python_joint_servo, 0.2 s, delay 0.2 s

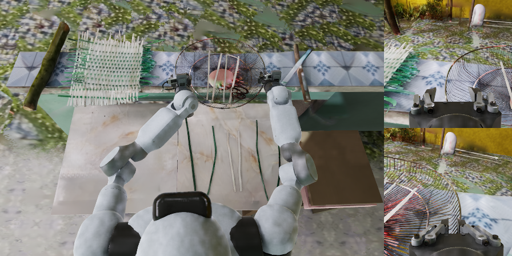R joints -13 57 -3 44 38 -23 -7, 822 -439 163, 86 -5 -50, 0 -99 11, 15. L joints 9 -85 24 -66 -67 25 -59, 774 5 233, 86 7 -50, 9 -100 1, 64. Camera 6 -10 1223, 43 -3 -90, -6 -100 1
right.servo_j([-0.222, 1.003, -0.060, 0.766, 0.664, -0.408, -0.128])
right.gripper.move(0.015)
left.servo_j([0.161, -1.475, 0.419, -1.150, -1.174, 0.441, -1.028])
left.gripper.move(0.064)

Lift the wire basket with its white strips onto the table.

right.gripper.move(0.000)
left.servo_j([0.139, -1.498, 0.501, -1.040, -1.210, 0.330, -1.030])
left.gripper.move(0.050)
